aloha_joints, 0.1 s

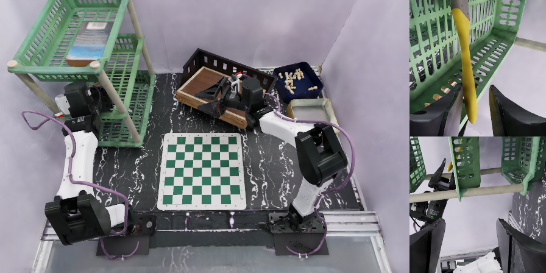R joints 27 102 65 27 -38 87, 378 34 246, 42 90 -14, -8 -11 -99, 60. L joints 12 71 64 -20 -1 -87, 392 358 287, 87 21 -44, 44 6 90, 30. Camera -183 15 948, 50 1 -86, -1 -100 -2
[0.213, 1.236, 1.113, -0.344, -0.015, -1.527, 0.32, 0.471, 1.780, 1.136, 0.466, -0.657, 1.512, 0.64]

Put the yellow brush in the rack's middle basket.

[0.212, 1.233, 1.114, -0.384, -0.029, -1.523, 0.32, 0.471, 1.780, 1.136, 0.466, -0.657, 1.512, 0.65]
